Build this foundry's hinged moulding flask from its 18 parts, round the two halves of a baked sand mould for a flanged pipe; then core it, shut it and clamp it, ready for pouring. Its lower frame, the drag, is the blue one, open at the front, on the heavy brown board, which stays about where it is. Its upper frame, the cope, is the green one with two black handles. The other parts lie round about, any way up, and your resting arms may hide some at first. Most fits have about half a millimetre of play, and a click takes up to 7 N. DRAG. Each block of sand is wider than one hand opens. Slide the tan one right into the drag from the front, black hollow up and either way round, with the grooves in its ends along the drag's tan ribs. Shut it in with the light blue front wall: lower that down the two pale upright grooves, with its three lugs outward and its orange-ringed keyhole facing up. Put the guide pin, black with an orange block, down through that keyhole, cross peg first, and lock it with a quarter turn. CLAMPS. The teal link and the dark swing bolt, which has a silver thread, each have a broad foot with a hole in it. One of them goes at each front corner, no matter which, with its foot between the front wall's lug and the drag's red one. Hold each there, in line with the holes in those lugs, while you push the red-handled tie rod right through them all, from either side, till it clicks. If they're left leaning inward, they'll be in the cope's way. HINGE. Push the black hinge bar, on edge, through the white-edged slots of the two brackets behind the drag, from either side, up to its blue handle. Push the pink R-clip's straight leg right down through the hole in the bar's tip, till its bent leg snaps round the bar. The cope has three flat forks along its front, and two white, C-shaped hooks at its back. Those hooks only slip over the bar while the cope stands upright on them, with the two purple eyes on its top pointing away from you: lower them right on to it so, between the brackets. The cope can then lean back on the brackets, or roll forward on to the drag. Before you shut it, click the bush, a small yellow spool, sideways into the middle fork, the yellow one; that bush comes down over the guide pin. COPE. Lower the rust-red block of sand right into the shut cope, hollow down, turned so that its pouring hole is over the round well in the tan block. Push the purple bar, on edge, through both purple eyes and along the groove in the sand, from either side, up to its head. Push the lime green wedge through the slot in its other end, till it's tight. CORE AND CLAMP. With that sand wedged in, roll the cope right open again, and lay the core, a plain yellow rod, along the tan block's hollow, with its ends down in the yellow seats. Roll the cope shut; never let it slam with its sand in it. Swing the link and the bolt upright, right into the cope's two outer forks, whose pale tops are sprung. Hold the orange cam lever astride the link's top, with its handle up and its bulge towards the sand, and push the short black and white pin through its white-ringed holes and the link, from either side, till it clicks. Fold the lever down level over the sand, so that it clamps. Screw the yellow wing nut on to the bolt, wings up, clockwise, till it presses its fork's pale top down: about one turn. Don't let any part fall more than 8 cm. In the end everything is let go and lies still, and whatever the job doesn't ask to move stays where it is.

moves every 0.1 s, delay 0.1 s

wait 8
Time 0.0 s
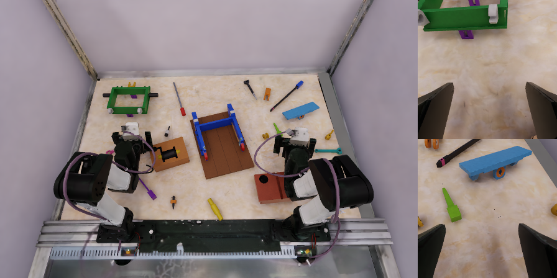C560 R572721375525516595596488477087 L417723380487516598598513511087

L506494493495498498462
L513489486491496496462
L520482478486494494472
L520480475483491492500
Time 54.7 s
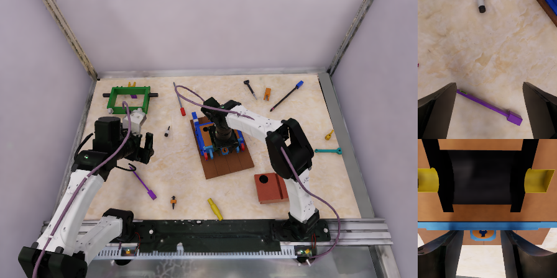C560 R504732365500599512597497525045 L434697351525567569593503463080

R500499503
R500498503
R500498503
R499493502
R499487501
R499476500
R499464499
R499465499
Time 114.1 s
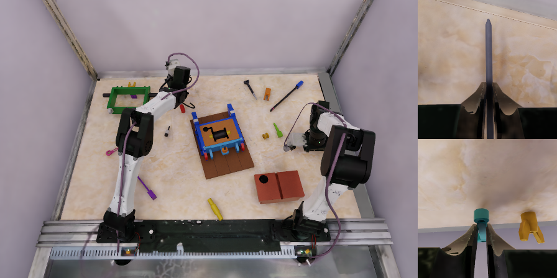C560 R606736366529596506503493600010 L453729444472552581595503531008

R500483503
R500483505503500499491
R500484505504500499491
R500488505503500499491
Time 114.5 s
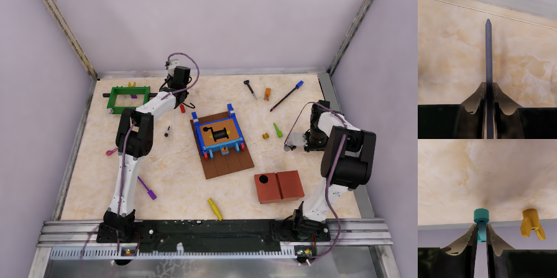C560 R606734366529596506503493600010 L453729444472552581595503531008

R499494502
hold
R499502500
R500502500
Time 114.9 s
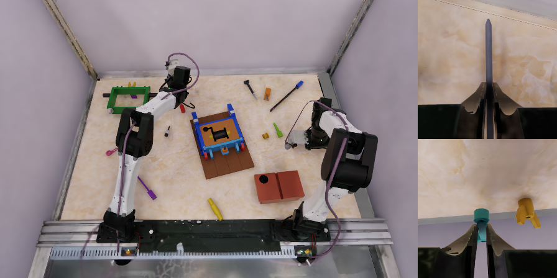C560 R606731366529595508503491600010 L453729444472552581595503531008

R501502500
R501502500
R501502500
R500502501
R500502500
R501502500
R501502500
R490482499500499504491 L501486487498507497492
R479462498500497508491 L502472474496513494492
R467445497501495513491 L503458463496519491492
R456434493502494516491 L504436466499521488492
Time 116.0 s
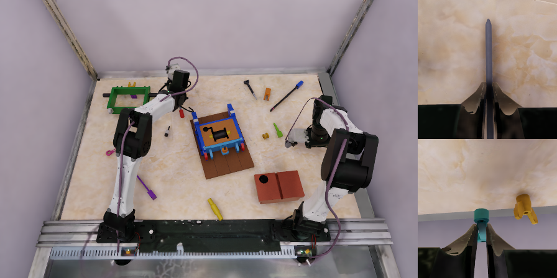C560 R604725368526596508501491600010 L453731434480560577597503522008

R452443487500494518491 L504433473502520487492
R451457481497495520491 L504447476501519488492
R452470478494495520491 L505468474498519491492
R449478478494495522491 L506484470495519493492
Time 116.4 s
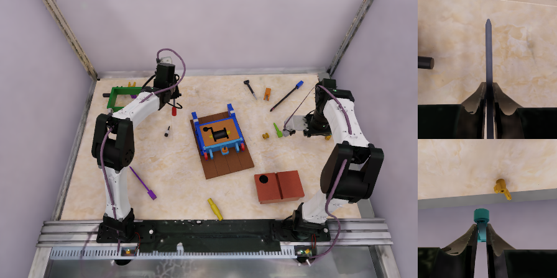C560 R594708368515598514496487599010 L453712428499558581599491508008

R446478481496494522491 L506488467494519493492
R448480482498495522491 L505484470495518493492
R447481483499495522491 L505477470497518492492
R445483484499495523491 L505475470498519491492
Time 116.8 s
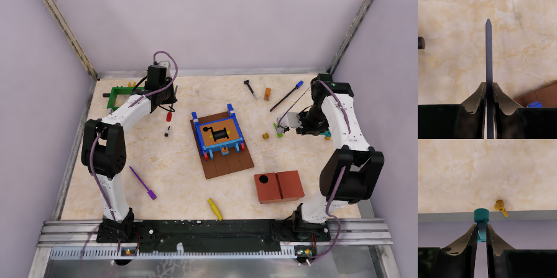C560 R582703365498599511492489599010 L454710418515564575599484494008

R449485486500495522491 L504480471498518492492
R446486487500495523491 L505484469497519491492
R445486487500495524491 L505488468497519491492
R449487488500495522491 L506491469497518492492
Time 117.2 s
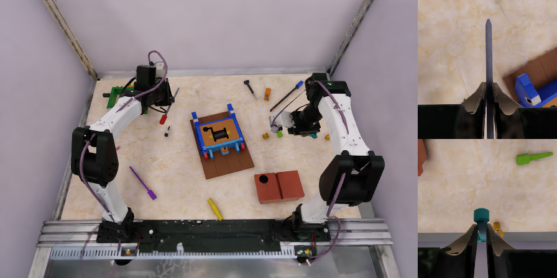C560 R568700363479597510488487598010 L454705408532565569595475479008

R446486488500495524491 L506492468497519492492
R445485488500495525491 L507491467497520491492
R448486488500495523491 L506493470497519491492
R446486487500495524491 L505496467497519491492
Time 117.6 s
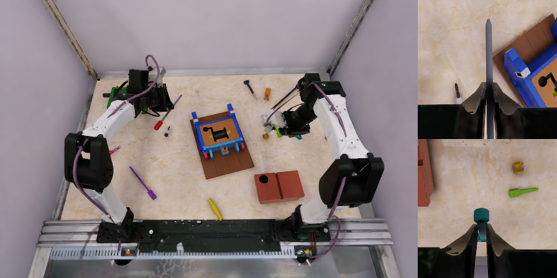C560 R557698361464593508484485598010 L454704401545565562590469468008

R444486487500495525491 L506497465497520490492
R448488487499495524491 L507498467497519491492
R446489487499495525491 L507500466497519490492
R445490489499495526491 L507501465497520489492
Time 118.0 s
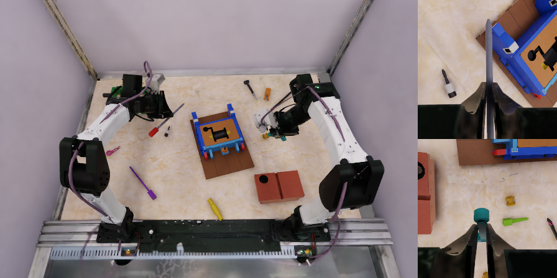C560 R544695358449586506481482597010 L454705392557564551582461458008

R448490490500495524491 L506503466497519490492
R446488490500494525491 L506505464497520489492
R444487490500494526491 L506506463497520488492
R449487491500495525491 L506506465498519489492
